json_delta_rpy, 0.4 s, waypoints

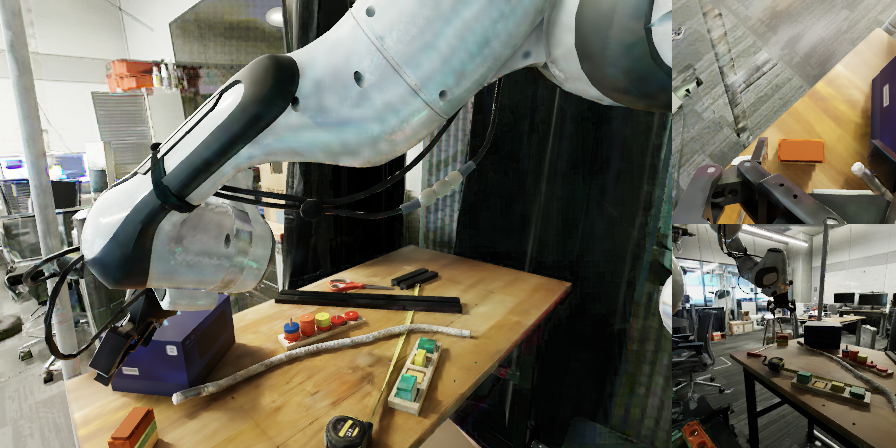R 642 391 165, 40 39 -82, 70 -72 0, 80. Camera 93 461 471, 71 -65 -25, -68 -73 -5

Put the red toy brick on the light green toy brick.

{"arm": {"position": {"x": 1.2, "y": 3.6, "z": -1.0}, "rotation": {"roll": -0.5, "pitch": 0.3, "yaw": -0.2}}}
